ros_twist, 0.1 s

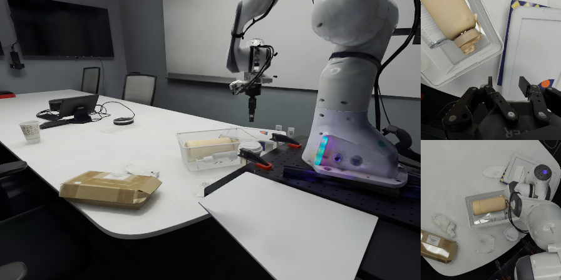R 424 -322 162, -1 -1 -100, 48 -87 0, 55. Camera -113 623 431, 61 -72 -33, -76 -64 0

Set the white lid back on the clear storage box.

twist: {linear: {x: -0.007, y: -0.049, z: -0.007}, angular: {x: -0.04, y: -0.03, z: -0.09}}
gripper: {position: 0.054}
